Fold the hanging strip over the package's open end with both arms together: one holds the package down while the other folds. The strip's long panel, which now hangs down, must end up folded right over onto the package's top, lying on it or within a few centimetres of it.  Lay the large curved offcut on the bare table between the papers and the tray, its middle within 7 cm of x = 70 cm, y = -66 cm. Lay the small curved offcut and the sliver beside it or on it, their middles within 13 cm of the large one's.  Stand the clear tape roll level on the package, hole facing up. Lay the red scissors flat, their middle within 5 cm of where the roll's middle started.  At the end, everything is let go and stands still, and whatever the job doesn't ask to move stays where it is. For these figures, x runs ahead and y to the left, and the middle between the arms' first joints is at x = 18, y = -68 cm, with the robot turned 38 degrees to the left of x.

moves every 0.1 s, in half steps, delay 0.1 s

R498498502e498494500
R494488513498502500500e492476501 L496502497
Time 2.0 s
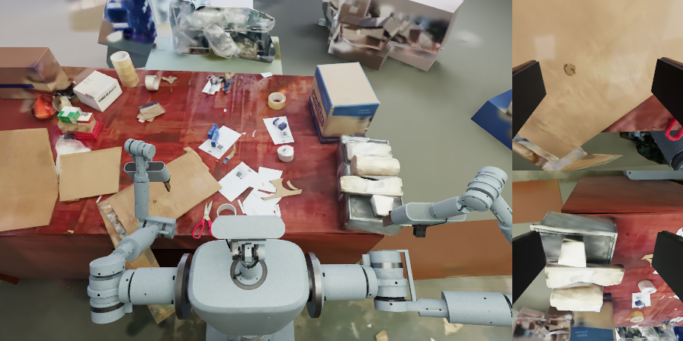C555 R614706341497596528400497500088e680670278 L391769409503600504600497501087e389765363

R491482523496504500500e484454504 L496502497
R486476536494504501500e477436509 L498502498
R480474551490504501500e466418522
R476476565488504499500e456404538
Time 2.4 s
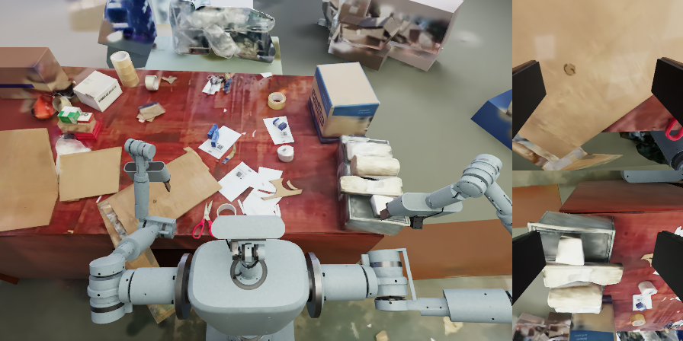C555 R611704347497597523400496502088e676661281 L391769409503600504600497501087e389765363

R470480584488506497500e444394555
R462490601490504497500e432392575
R454506616489502495500e423398596
R447522627489500491500e410406622
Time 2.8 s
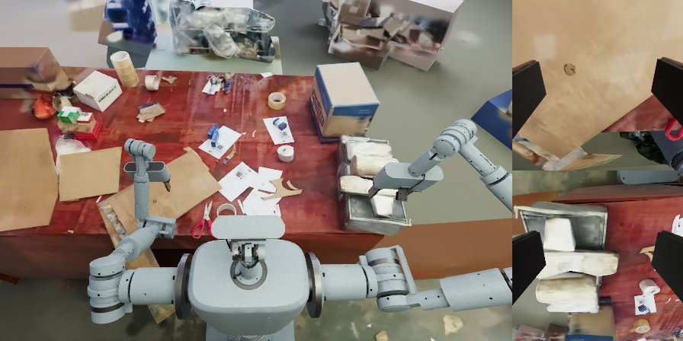C555 R603701369498599513400497505088e662639297 L391769409503600504600497501087e389765363

R436542641489496491500e396422642
R427566644491492491500e388446655
R414590641493490491500e381472664
R401610635493486493500e375500666
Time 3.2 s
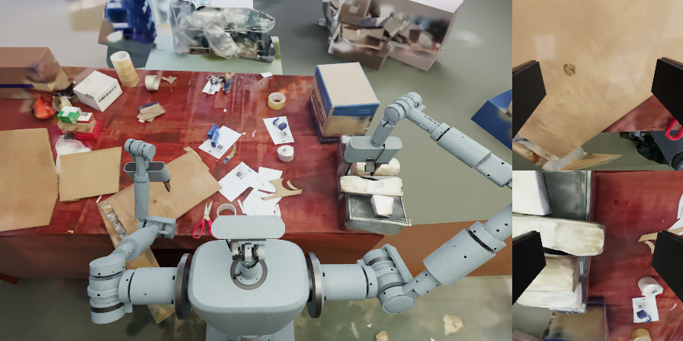C555 R588715400503600507400503500088e640627328 L391769409503600504600497501087e389765363

R390628620493482493500e373526662
R380644603493480495500e371550653
R371654584494478499500e374568638
R369652562494478501500e381580617
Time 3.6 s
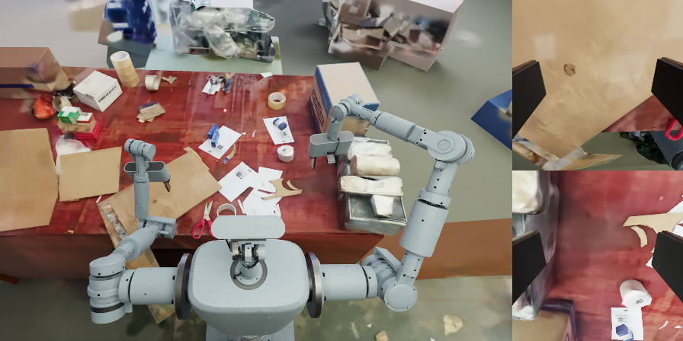C555 R568741421505600504401506488088e618633356 L391769409503600504600497501087e389765363

R370646540496478502500e389588596
R374638521497478504500e400586577
R386616508497482504500e414580557
R403596498497486504500e428568541
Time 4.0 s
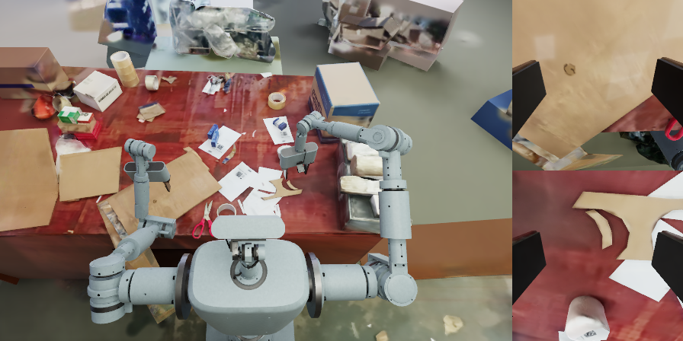C555 R543771429503600501404503473088e596650375 L391769409503600504600497501087e389765363

R425568493499488506500e449550526
R451536496500492504500e469528512
R476510499e484512504
R488498501
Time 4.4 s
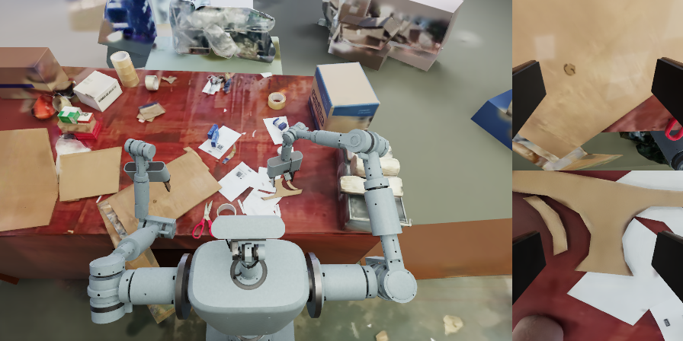C555 R531784428501600499406500466088e587659381 L391769409503600504600497501087e389765363

R490496501
R490496501
R490496503
R494498503
R496498500
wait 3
R496502498500502500470
R494502497500502500470
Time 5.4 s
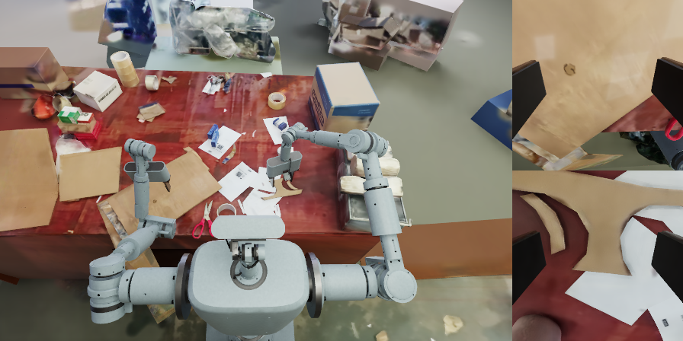C555 R531784428501600500406500466080e587660381 L391769409503600504600497501087e389765363

R494502499500502500487
R494502499e511518509
R496502498e517522510
R494506499
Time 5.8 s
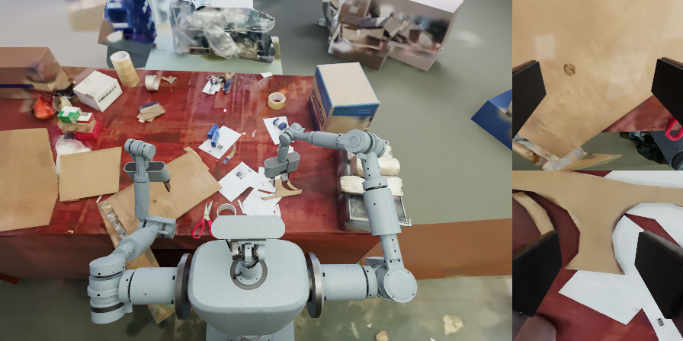C555 R528784428501600500406501466059e587661382 L391769409503600504600497501087e389765363

R500506500
R502504500
R502504500
R500504500e511518507
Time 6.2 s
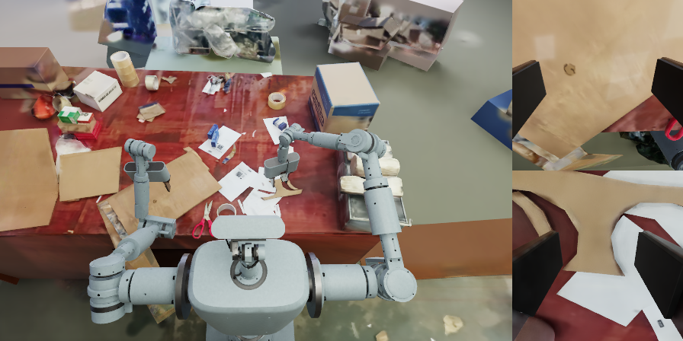C555 R528785428500600500406500466059e588663383 L391769409503600504600497501087e389765363

R500504500e513520508
R498506500
R500506500
R500506498
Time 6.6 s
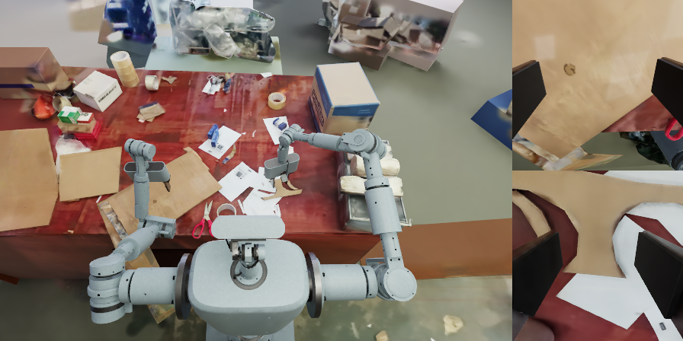C555 R528787428501600500406501466059e589665384 L391769409503600504600497501087e389765363

R500504500
R500504500
Re509512505
Re508512503
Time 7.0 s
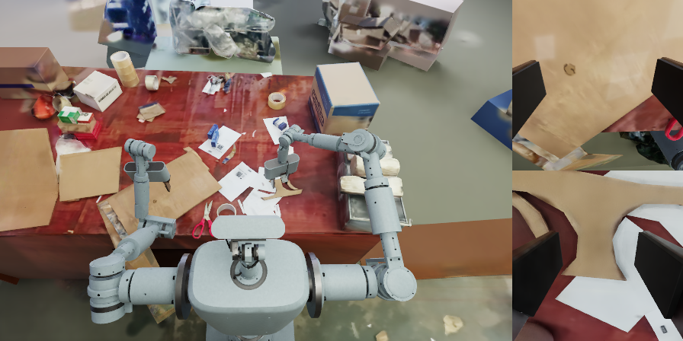C555 R528787428501600500406501466059e590666384 L391769409503600504600497501087e389765363

hold
hold
hold
R504510500500500500495
R506522499500500500495
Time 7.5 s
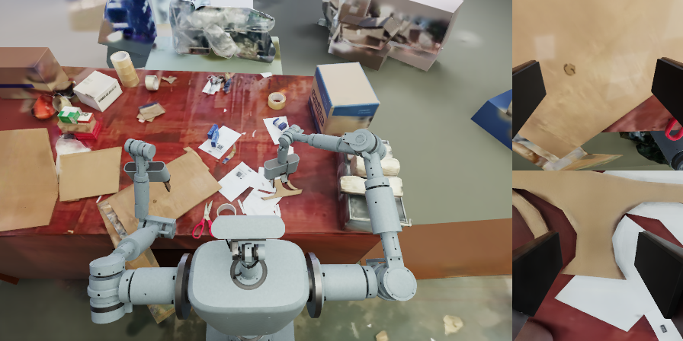C555 R528788428500600500406500466058e590668384 L391769409503600504600497501087e389765363

R506528499
R504520500
R502516500
R502516500
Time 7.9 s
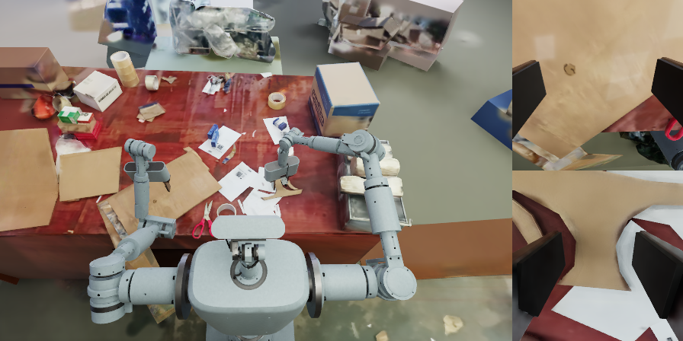C555 R529792428500600500406500466055e591670385 L391769409503600504600497501087e389765363

R502514498e507520505
R500510500e509520505
R498508500
R500506500
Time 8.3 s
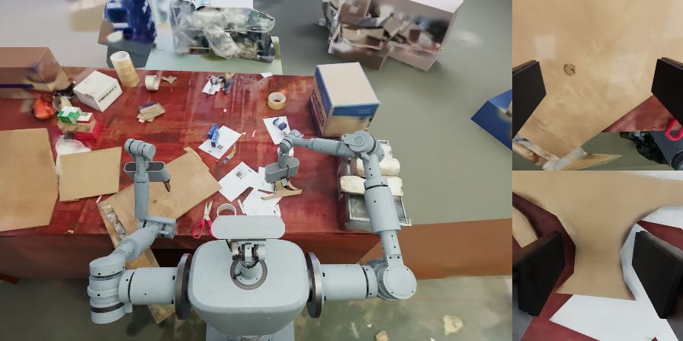C555 R529795428501600500406501466055e592673386 L391769409503600504600497501087e389765363

R500504500500500500490
R500502500500500500490
R500500500500500500460
R500500500500500500460
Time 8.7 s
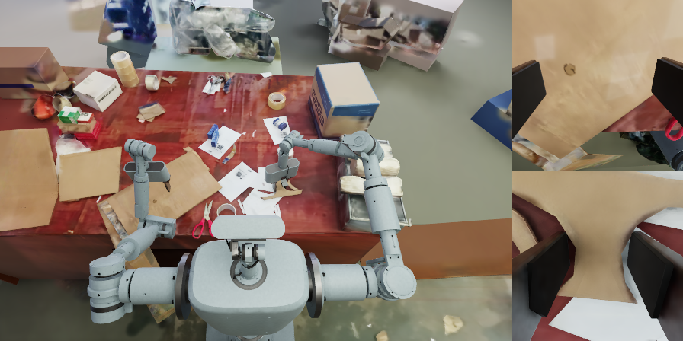C555 R529796428501600500406501466047e592673386 L391769409503600504600497501087e389765363

R500500500500500500460
R500500500500500500460
R500500500500500500460
R500488500
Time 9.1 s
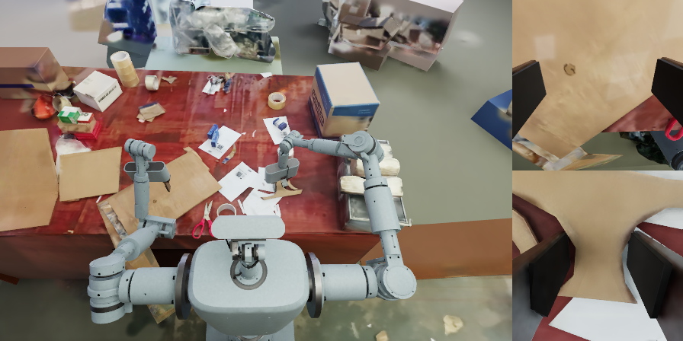C555 R529796428501600500406501466046e592673386 L391769409503600504600497501087e389765363

R500476500
R500474500
R500472500e510494497
R500472500e512494499
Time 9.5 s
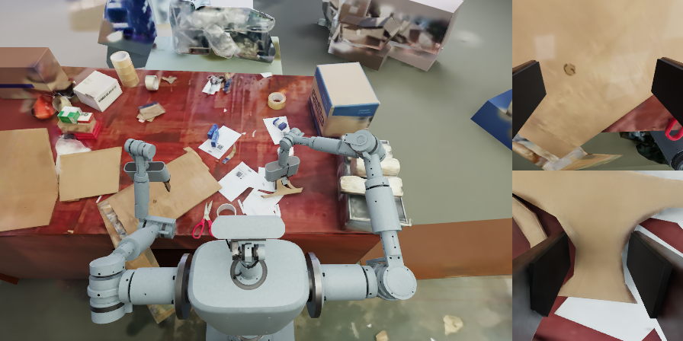C555 R529791428501600500406501467046e593671385 L391769409503600504600497501087e389765363

R500476502
R500488502
hold
hold
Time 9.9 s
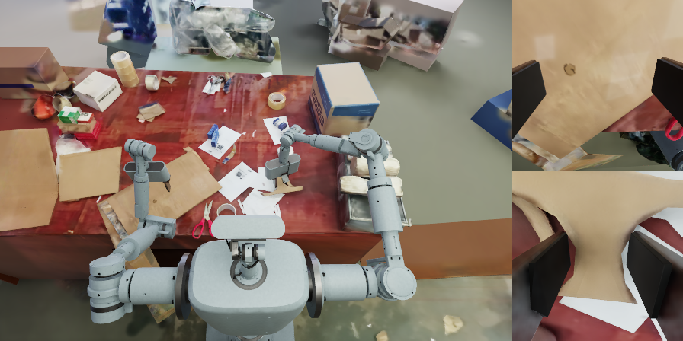C555 R529788428500600500406501467046e594670385 L391769409503600504600497501087e389765363

hold
hold
hold
hold
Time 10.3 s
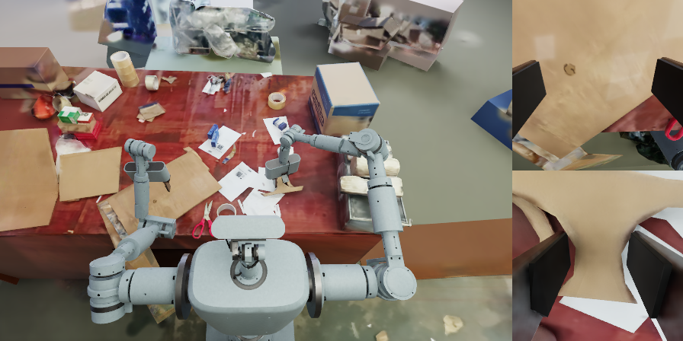C555 R529788428500600500406501467046e595670385 L391769409503600504600497501087e389765363

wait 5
R511502495498498498490e510500499
R542506479498494498490e540502497
R576510463498488498490e579500490
R596512446496482498490e605502483
R603508437498480500490e620506473
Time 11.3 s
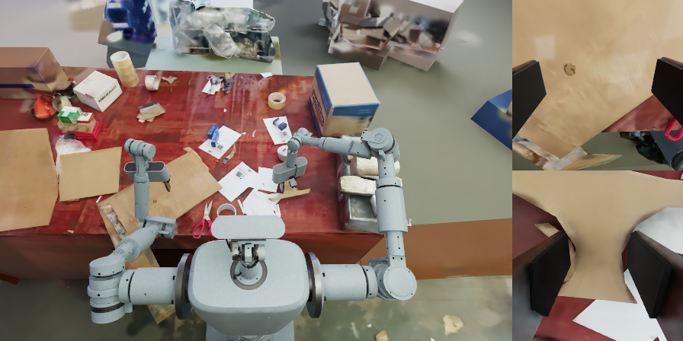C555 R544790420502600498409501458046e609671383 L391769409503600504600497501087e389765363

R597504434500480502490e621508465
R581500438500480504490e608508461
R560498450502484504490e586508463
R535496470502490502490e552506478
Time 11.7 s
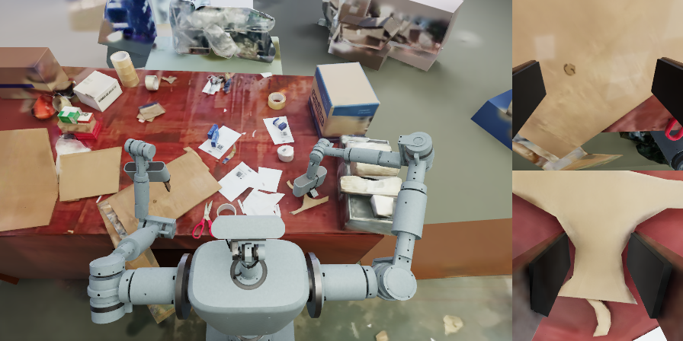C555 R561790407501600499416500445046e629672377 L391769409503600504600497501087e389765363

R513498488e519502492
hold
hold
hold
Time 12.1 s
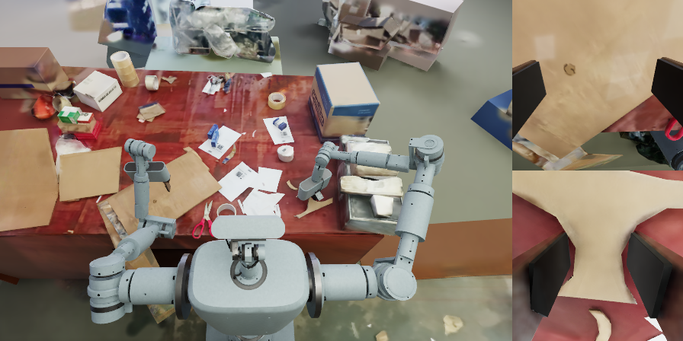C555 R563790406501600499418500443046e634673375 L391769409503600504600497501087e389765363

hold
R500508500
R500514500
R502516500
R504516500
R504514498
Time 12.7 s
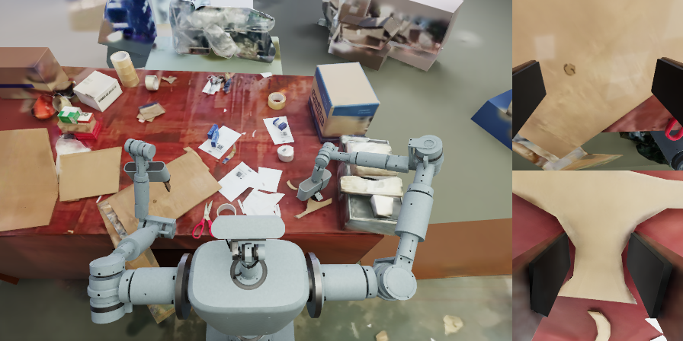C555 R563792406500600499418500443046e634674375 L391769409503600504600497501087e389765363

R502508498
R500506500e506518501
R500508500e508520501
R498506498500502500514
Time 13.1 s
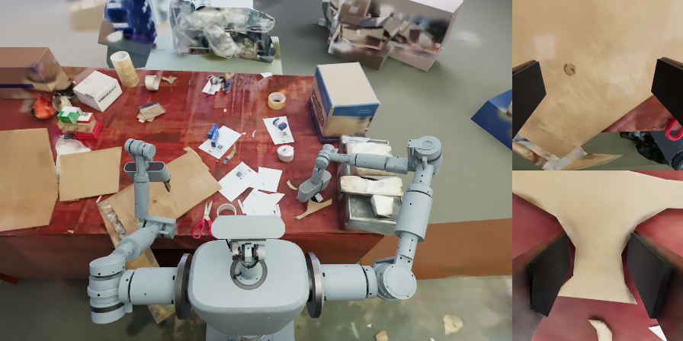C555 R563794406500600500418500443046e634676375 L391769409503600504600497501087e389765363

R500502500500502500508
hold
hold
hold
